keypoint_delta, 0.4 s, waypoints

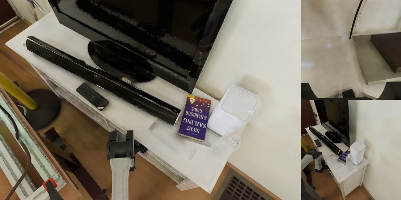R 14 1073 299, 69 35 63, 68 -1 -73, 42. Camera 777, 2 89 46, 100 -2 0

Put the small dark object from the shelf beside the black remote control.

R499500501505499495495499505
